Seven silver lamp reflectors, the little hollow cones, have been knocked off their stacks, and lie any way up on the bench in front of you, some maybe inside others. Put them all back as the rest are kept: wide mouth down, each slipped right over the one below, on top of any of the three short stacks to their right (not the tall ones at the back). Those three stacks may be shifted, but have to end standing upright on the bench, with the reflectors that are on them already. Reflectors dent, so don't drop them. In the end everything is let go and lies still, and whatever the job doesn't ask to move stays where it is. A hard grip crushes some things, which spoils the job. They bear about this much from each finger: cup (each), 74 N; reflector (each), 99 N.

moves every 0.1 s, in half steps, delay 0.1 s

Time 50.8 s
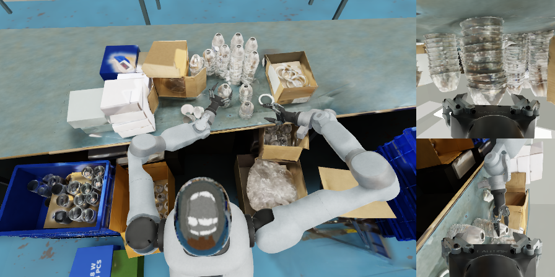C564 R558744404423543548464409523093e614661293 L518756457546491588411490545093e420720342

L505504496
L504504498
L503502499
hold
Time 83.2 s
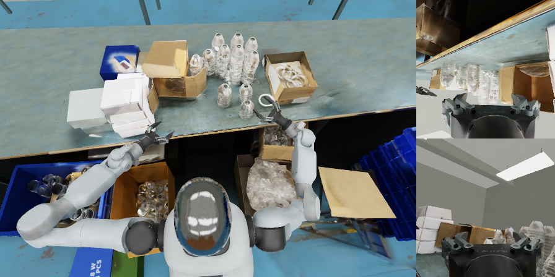C564 R553743418422474557561489579093e596764288 L442754391561527574422505563093e352699264

done
